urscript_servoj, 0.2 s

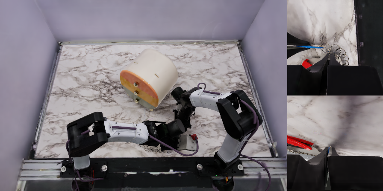R joints 30 102 53 -47 -19 37, 157 -121 12, -26 24 -94, -16 -97 -20, 3. L joints -75 103 59 -11 9 22, 97 -99 35, 0 -59 -80, -98 15 -11, 3. Camera -164 38 965, 49 0 -87, -1 -100 0
servoj([0.5248, 1.7718, 0.9214, -0.8241, -0.3359, 0.6504]) # right
rq_move(245) # right
servoj([-1.3153, 1.8004, 1.0374, -0.1840, 0.1546, 0.3889]) # left
rq_move(247) # left

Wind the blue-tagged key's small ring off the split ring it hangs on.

servoj([0.5222, 1.7620, 0.9183, -0.8197, -0.3337, 0.6470]) # right
rq_move(255) # right
servoj([-1.3150, 1.8003, 1.0368, -0.1830, 0.1546, 0.3889]) # left
rq_move(255) # left
